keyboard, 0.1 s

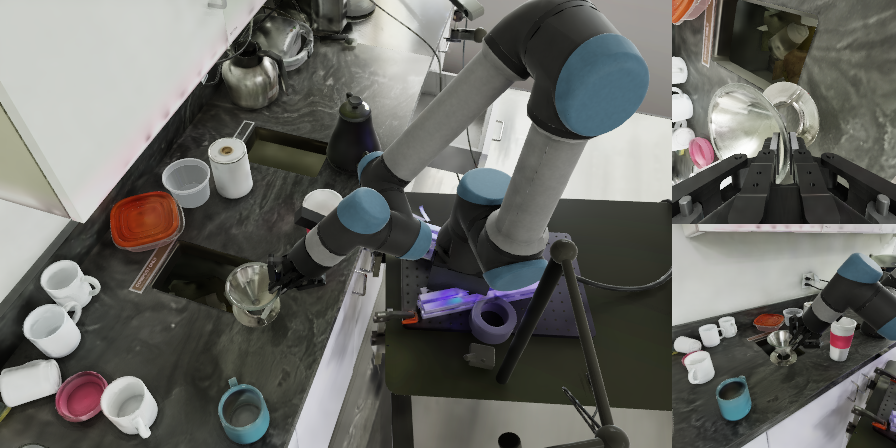R -114 884 559, -58 82 0, 82 58 3, 8. Camera 1018, 0 78 63, 100 0 0

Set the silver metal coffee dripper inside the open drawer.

> a10 r18 w46 i1 e6 j1 x8
